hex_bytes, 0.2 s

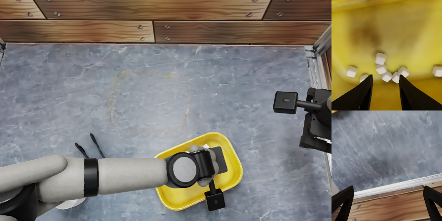R 315 570 157, 0 100 -1, 31 1 95, 89. L 74 710 89, -4 99 10, -97 -1 -24, 34. Camera 777, -3 94 33, 100 3 0

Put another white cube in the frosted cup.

8008008008008008000217FC7DC8578008008009B3
